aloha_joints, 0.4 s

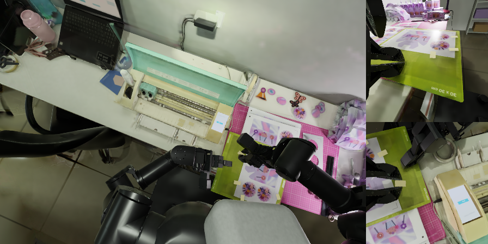R joints -59 -43 75 -120 -61 80 2, 342 -100 88, 7 20 -98, 96 -29 1, 16. L joints 1 22 -33 -100 -81 -39 -36, 281 -77 17, 17 -70 -69, -16 67 -72, 0. Camera 167 146 1051, 22 8 -97, 36 -93 0
[0.016, 0.389, -0.574, -1.752, -1.405, -0.685, -0.623, 0.00, -1.036, -0.742, 1.309, -2.092, -1.066, 1.403, 0.029, 0.18]

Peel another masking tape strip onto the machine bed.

[0.015, 0.387, -0.574, -1.754, -1.404, -0.685, -0.633, 0.00, -1.127, -0.484, 1.272, -1.910, -1.178, 1.373, -0.028, 0.13]
